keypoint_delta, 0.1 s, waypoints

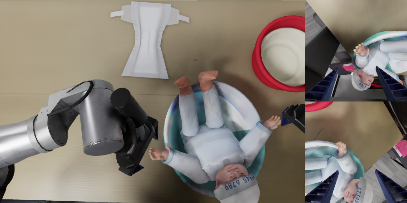R 388 685 7, 9 99 -12, 68 -15 -72, 81. L -16 684 -39, 24 94 -25, 45 12 88, 82. Camera 970, -1 99 14, 100 1 0

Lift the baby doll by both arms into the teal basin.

R507490500494499507502501501 L500500500498499496502501504
